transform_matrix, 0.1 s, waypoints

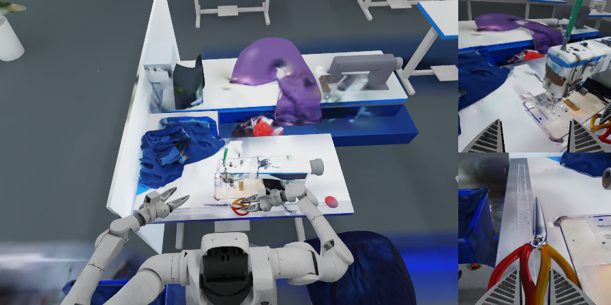R 390 -89 32, 6 81 -58, 100 -9 -2, 31. L 395 215 220, 66 -59 -47, -60 -78 15, 75. Camera -149 -23 1415, 54 0 -84, -4 -100 -2
right matrix: 0.064 0.996 0.063 0.390 0.574 -0.088 0.814 -0.089 0.816 -0.016 -0.577 0.032; gripper: 0.031
left matrix: 0.453 -0.604 0.656 0.395 -0.188 -0.784 -0.592 0.215 0.872 0.145 -0.468 0.220; gripper: 0.075

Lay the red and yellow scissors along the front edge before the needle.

right matrix: 0.035 0.998 0.043 0.404 0.574 -0.055 0.817 -0.083 0.818 -0.004 -0.575 0.031; gripper: 0.000
left matrix: 0.443 -0.666 0.600 0.380 -0.284 -0.739 -0.611 0.199 0.851 0.100 -0.516 0.222; gripper: 0.076
